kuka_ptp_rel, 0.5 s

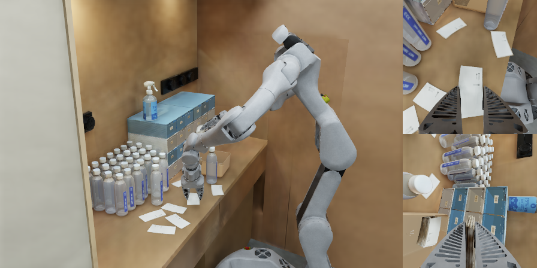R joints -105 -59 -13 -151 -58 -53 9, 390 -253 263, 89 0 -46, 46 0 89, 18. L joints -1 61 92 -106 -28 26 -32, 390 100 56, 4 -46 -88, -100 -8 0, 52. Camera 124 1776 991, 13 -93 -34, -99 -14 0

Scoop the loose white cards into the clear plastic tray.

R: PTP_REL {A1 5.85, A2 1.27, A3 2.73, A4 7.02, A5 7.02, A6 3.38, A7 1.21}
R: GRIP(17.3)
L: GRIP(47.3)
